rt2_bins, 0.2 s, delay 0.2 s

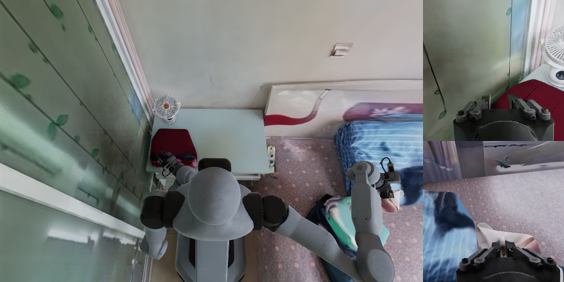R 120 -837 510, -16 -77 -62, -98 19 2, 10. L 385 321 364, 63 63 -45, 71 -70 0, 31. Camera -171 6 1540, 48 1 -88, 2 -100 0

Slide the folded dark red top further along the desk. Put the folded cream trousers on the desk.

0 128 128 128 128 128 128 255 128 128 128 128 128 128 163
